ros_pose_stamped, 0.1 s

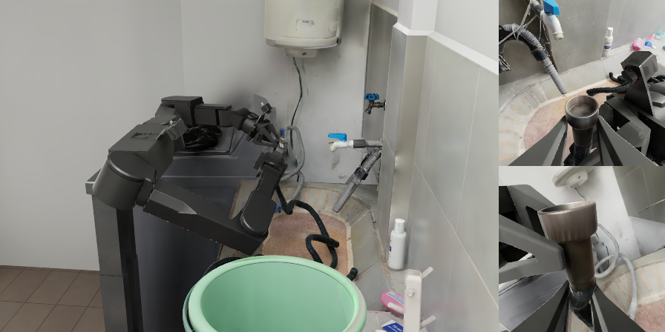R 456 357 211, -1 100 5, 90 3 -44, 21. L 470 350 265, 82 -39 -43, -44 -90 -1, 30. Base. Camera 599 -1441 834, -12 93 -34, 99 12 0
right_pose: {position: {x: 0.4561, y: 0.3570, z: 0.2111}, orientation: {x: -0.584, y: -0.368, z: -0.378, w: 0.617}}
right_gripper: {position: 0.0211}
left_pose: {position: {x: 0.4701, y: 0.3503, z: 0.2652}, orientation: {x: 0.822, y: -0.191, z: 0.523, w: 0.117}}
left_gripper: {position: 0.0298}
base: {forward: 0.0000, left: 0.0000, turn_left: 0.000}

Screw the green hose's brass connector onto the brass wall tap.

right_pose: {position: {x: 0.4545, y: 0.3568, z: 0.2132}, orientation: {x: -0.580, y: -0.370, z: -0.377, w: 0.620}}
right_gripper: {position: 0.0000}
left_pose: {position: {x: 0.4720, y: 0.3489, z: 0.2643}, orientation: {x: 0.788, y: -0.183, z: 0.573, w: 0.129}}
left_gripper: {position: 0.0301}
